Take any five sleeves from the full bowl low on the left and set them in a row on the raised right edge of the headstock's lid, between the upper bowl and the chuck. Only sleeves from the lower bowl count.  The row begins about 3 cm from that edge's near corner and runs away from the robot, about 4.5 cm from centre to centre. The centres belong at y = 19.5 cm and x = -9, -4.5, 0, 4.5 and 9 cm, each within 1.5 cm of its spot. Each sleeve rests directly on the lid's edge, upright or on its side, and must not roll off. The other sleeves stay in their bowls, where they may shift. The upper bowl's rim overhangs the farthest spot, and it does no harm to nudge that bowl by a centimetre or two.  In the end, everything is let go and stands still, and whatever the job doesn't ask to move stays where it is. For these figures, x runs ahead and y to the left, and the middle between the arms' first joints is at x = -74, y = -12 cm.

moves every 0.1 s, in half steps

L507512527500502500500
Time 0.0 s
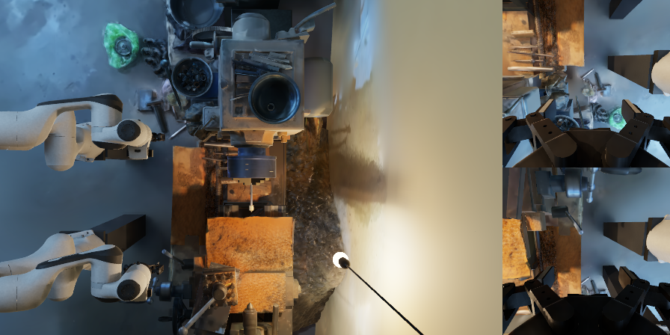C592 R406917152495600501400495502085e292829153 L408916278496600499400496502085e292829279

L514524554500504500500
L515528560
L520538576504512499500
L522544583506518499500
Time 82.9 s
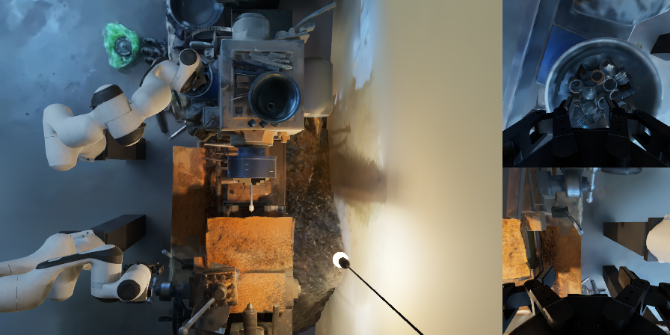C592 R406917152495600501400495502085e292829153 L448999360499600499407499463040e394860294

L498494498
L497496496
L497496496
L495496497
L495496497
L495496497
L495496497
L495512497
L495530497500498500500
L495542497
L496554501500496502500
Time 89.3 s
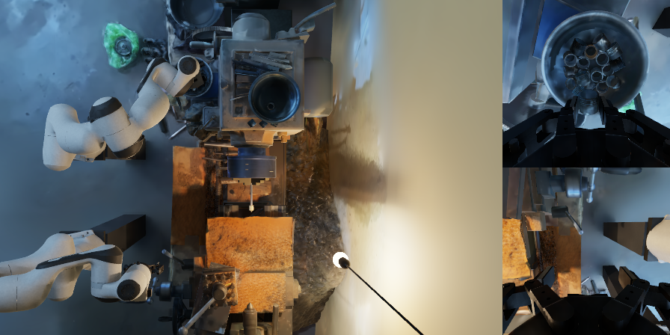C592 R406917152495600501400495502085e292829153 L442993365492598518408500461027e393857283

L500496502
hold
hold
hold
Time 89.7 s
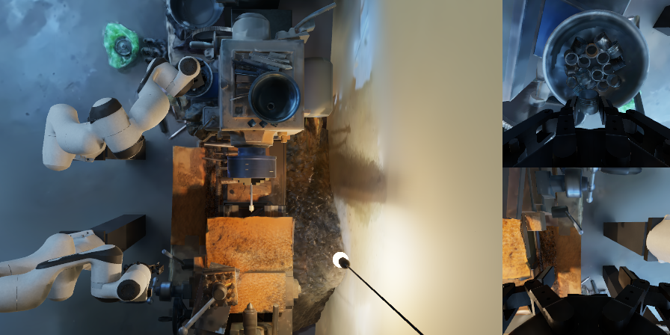C592 R406917152495600501400495502085e292829153 L442992365491598519408500461027e393857282

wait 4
L502462487498502502490
L502424479498504500490
L507384462498512500490
L508358444495518497490
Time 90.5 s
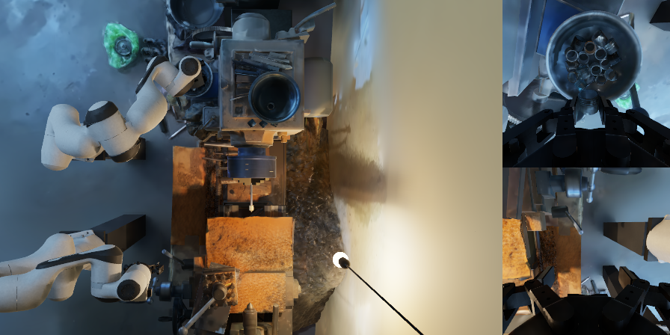C592 R406917152495600501400495502085e292829153 L443983364490597521407498464027e390852278

L506348426493528497490
L504350414491536496490
L504358404489542496490
L507366397487546496490
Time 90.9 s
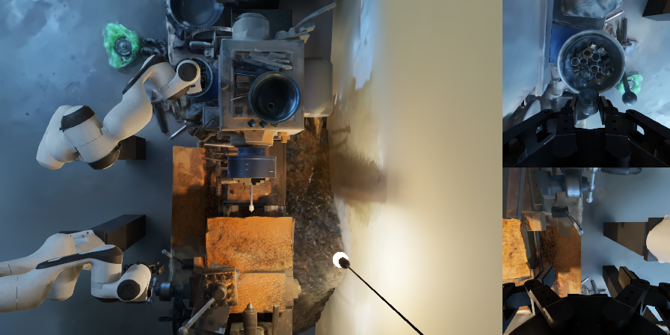C592 R406917152495600501400495502085e292829153 L445961355493597523402497481027e375839274

L510372392487550498490
L514376390487552498490e346420560
L517380387487552496490e344432580
L519378384485552495490
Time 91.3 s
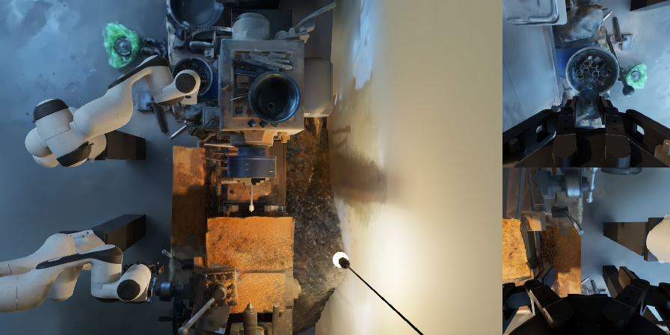C592 R406917152495600501400495502085e292829153 L449943341496597523400494507027e357828278

L519376384485550495490
L521374384485550495490
L523370386487552494490
L528366389489552494490
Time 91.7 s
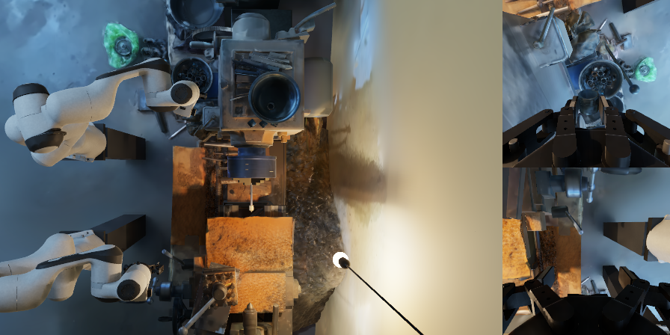C592 R406917152495600501400495502085e292829153 L452927325501598519405495531027e341824288

L533364394489554496490
L538366397491554498490
L551372403494556499490
L563378405494556499490
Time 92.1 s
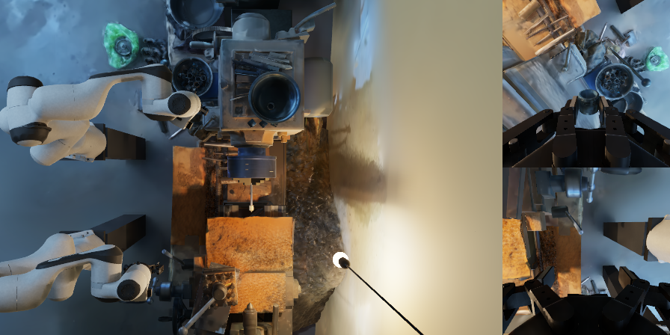C592 R406917152495600501400495502085e292829153 L457909310505599514416497554027e336823292

L576402416494550499490
L584424425494542499490
L588442441496538501490
L570462460498526502490
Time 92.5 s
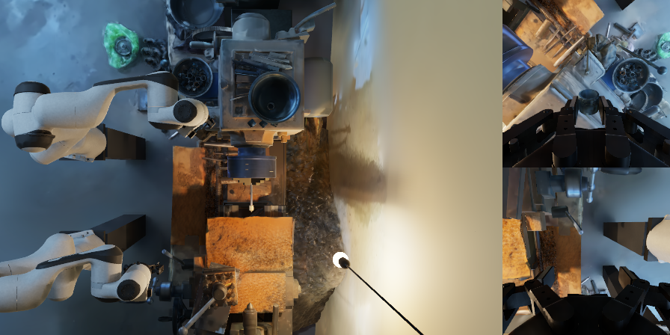C592 R406917152495600501400495502085e292829153 L466899299509599510428499570027e341824287

L580478473500522502490
L591488477500520500490
L606492478500520500490
L589494485502516500490
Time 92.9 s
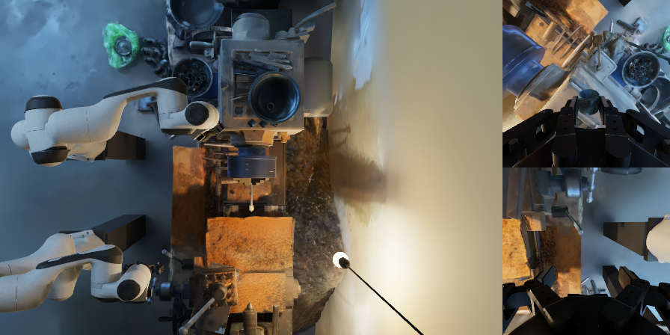C592 R406917152495600501400495502085e292829153 L476897296509599508434500575027e350826277

L593502488504514501490
L599508487502510502490
L610512487500510500490
L594510490500508500490
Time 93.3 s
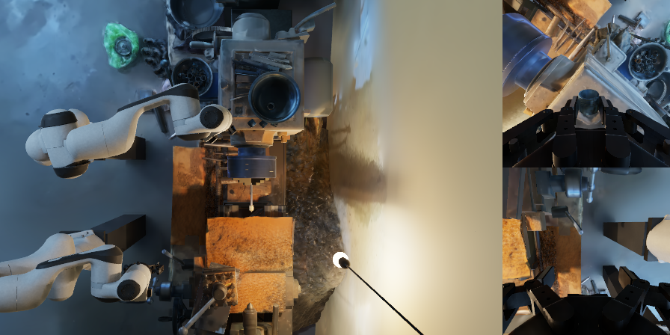C592 R406917152495600501400495502085e292829153 L487899294509599509436499577027e362831267

L582524491500508500490
L570532491500508500490
L563534490498508498490
L555532492496508499490
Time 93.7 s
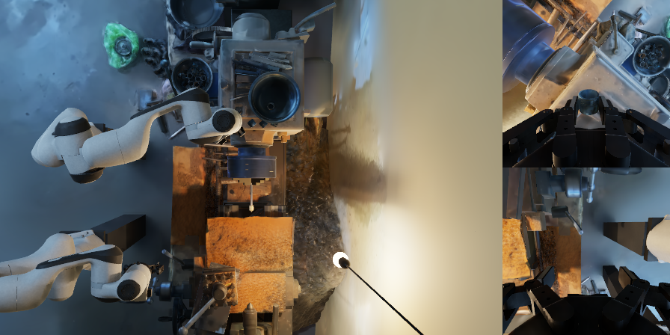C592 R406917152495600501400495502085e292829153 L494904294508599511437497577027e371836263

L545520491496506499490
L537518493495506497490
L531516492493506497490e522514508
L527516491493508497490
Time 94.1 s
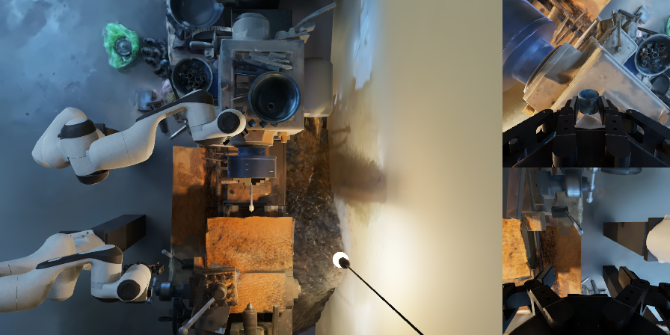C592 R406917152495600501400495502085e292829153 L497908294507599511437496577027e374839262

L525516493493506495490
L526510495495506495490
L526512495495506495490
L525514493495506495490
